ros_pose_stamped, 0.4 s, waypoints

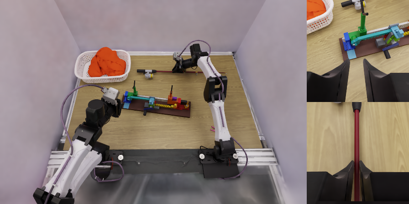R 569 -103 40, 11 86 -49, 98 -3 18, 10. L 234 210 194, 86 -39 -32, -41 -91 -1, 26. Camera -183 49 938, 49 -1 -87, -1 -100 1
right_pose: {position: {x: 0.5689, y: -0.1031, z: 0.0401}, orientation: {x: -0.588, y: -0.632, z: -0.412, w: 0.293}}
right_gripper: {position: 0.0097}
left_pose: {position: {x: 0.2340, y: 0.2104, z: 0.1935}, orientation: {x: 0.795, y: -0.174, z: 0.569, w: 0.120}}
left_gripper: {position: 0.0264}

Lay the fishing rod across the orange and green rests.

right_pose: {position: {x: 0.5860, y: -0.1018, z: 0.1836}, orientation: {x: -0.525, y: -0.689, z: -0.483, w: 0.130}}
right_gripper: {position: 0.0000}
left_pose: {position: {x: 0.2338, y: 0.2102, z: 0.1937}, orientation: {x: 0.795, y: -0.174, z: 0.569, w: 0.120}}
left_gripper: {position: 0.0272}
